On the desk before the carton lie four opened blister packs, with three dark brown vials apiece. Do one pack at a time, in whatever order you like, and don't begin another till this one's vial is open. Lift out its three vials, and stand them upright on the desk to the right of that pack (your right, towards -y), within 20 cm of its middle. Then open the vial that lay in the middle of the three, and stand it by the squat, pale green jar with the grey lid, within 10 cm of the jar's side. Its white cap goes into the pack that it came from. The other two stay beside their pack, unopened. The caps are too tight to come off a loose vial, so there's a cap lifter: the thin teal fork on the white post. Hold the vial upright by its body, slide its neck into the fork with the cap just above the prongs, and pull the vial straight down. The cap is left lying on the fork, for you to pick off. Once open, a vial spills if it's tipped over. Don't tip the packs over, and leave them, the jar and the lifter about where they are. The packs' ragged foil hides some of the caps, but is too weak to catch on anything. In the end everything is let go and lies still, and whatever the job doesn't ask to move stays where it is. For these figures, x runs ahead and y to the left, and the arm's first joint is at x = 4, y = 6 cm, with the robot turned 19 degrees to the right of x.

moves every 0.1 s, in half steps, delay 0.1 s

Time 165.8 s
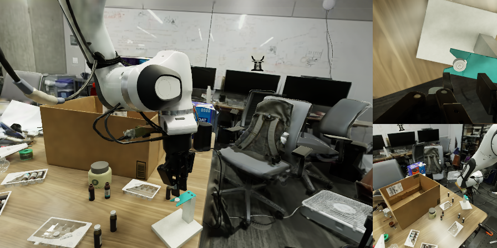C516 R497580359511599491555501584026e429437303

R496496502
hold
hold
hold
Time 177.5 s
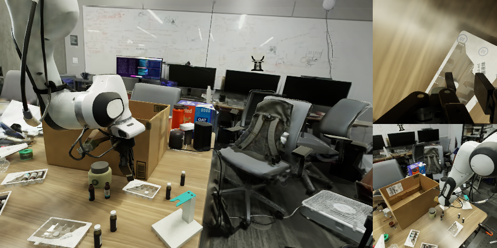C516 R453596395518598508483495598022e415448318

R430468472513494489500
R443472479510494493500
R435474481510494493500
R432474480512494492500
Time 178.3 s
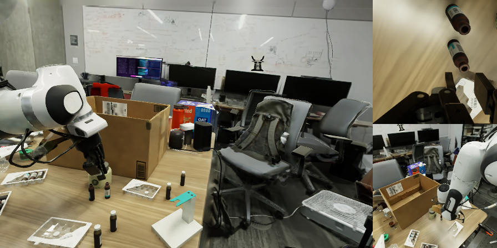C516 R432591387524596517477489597022e399442308

R426478486514494493500
R440482492513494494500
R438484493513494494500
R436486494514496493500
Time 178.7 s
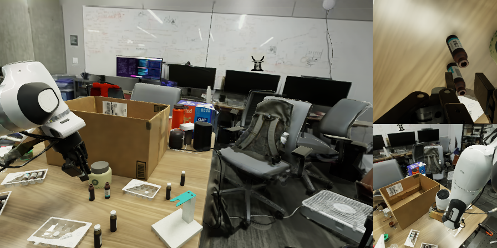C516 R421590382525594521474486596022e390441302

R428486494515494490500
R444488499513496491500
R440490501515496490500
R439492504517496489500
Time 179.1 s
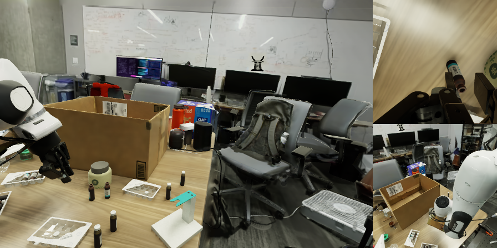C516 R410589377526593524471484594022e382442295

R429490502517494489500
R445490507516496492500
R441492507518496491500
R437494507518496491500
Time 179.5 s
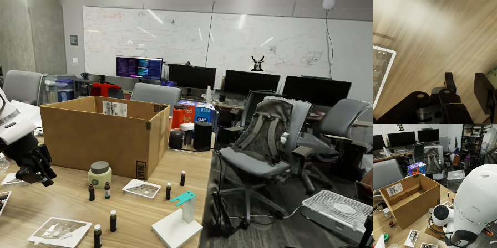C516 R400590373528592527469482593022e373444288

R425494506520494490500
R441492512518494491500
R437496512519494488500
R434498511519494488500
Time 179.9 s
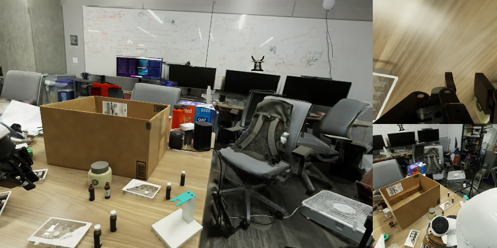C516 R389591369530590532466479592022e365447280

R421500508520494490500
R434498515518494491500
R428504513518494491500
R423510512519494488500
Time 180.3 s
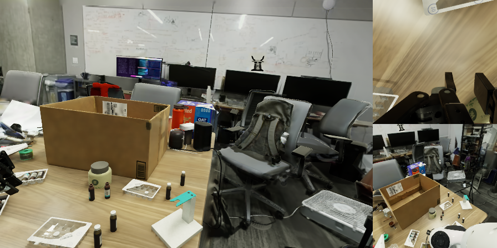C516 R380593366532587537462476589022e358452271

R416516511520494490500
R426514513518494491500
R434518515518494491500
R442518518516494492500
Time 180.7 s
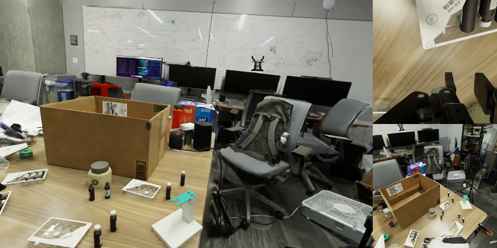C516 R371596363534584542459473587022e352459263

R447518520514496493500
R450516521515496495500
R454512521513496496500
R458508519512496496500
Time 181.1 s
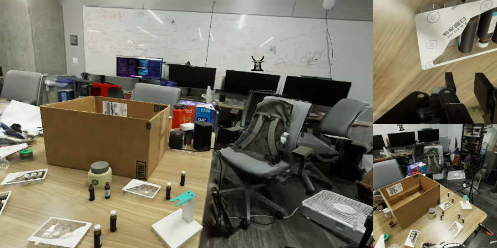C516 R366600362536581546456471585022e348465257

R460506518512496496500
R460506518510496497500
R460506518511496499500
R461506515511496499500
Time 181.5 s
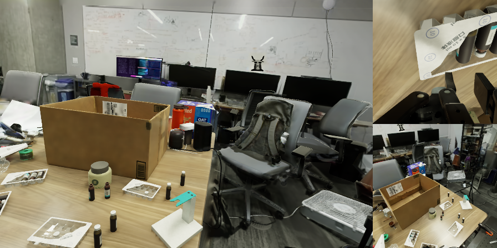C516 R364602362536580548455470584022e346469254

R466504517509498500500
R469500518509498500500
R473496518507498501500
R473496518507498501500
